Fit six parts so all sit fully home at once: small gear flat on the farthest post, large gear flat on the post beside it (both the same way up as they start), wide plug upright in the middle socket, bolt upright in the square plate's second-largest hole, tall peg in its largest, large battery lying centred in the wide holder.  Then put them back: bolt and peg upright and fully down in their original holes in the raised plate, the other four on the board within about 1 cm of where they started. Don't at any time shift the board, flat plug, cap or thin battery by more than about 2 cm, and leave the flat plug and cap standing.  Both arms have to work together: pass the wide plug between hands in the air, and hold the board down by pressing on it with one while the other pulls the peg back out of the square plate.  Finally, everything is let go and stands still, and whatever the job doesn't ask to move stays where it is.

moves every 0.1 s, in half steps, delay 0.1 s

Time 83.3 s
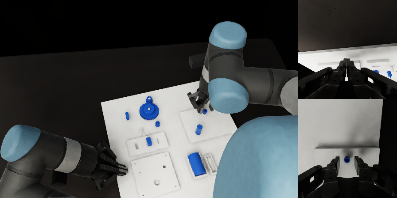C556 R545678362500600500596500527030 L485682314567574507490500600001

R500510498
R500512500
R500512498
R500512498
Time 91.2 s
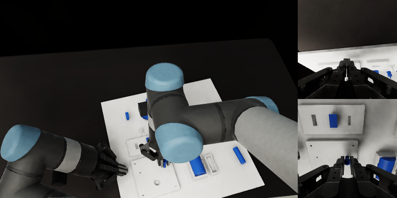C556 R512680320504598479596502527012 L485682314567574507490500600001

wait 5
R500500500504500500490
R500500500506500500490
R500500498510500503490
R500500498510500503490
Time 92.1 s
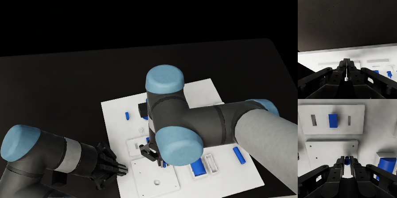C556 R512680320504598481596502527012 L485682314567574507490500600001

R500498498512500503490
R500498498512500501490
R500498498512500501490
R500498498512500501490
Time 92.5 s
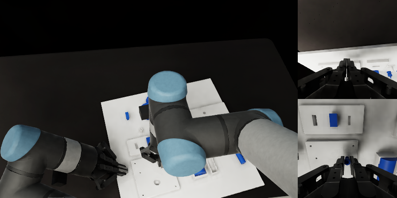C556 R512681319502599487596501527012 L485682314567574507490500600001

R500496498512500503490
R500496498512500503490
R500496496512500503490
R500498496512500501490
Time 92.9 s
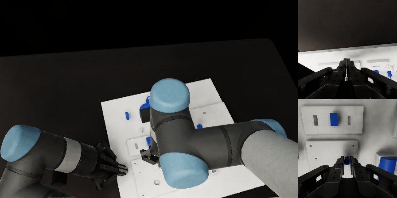C556 R512681319501600494596501527012 L485682314567574507490500600001

R500500498510500501490
R500502498506500500490
R500502498
R500504498
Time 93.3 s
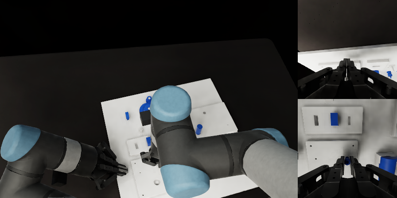C556 R512681319501600499596500527012 L485682314567574507490500600001

hold
hold
R500500498500500500516
R500500498500500500516
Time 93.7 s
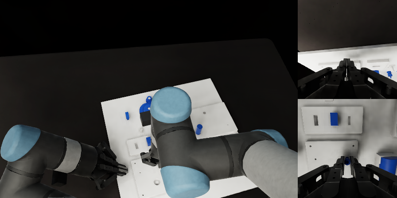C556 R512681319501600499596500527012 L485682314567574507490500600001

R500500498500500500516
R500500498500500500509
hold
hold
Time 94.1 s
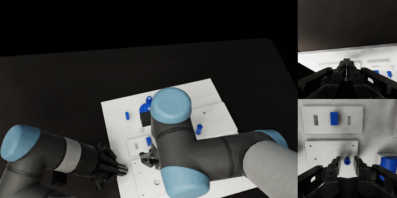C556 R512682319501600499596500527027 L485682314567574507490500600001

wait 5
R500488500
R500476500
R500466500
R500472502
R500482504
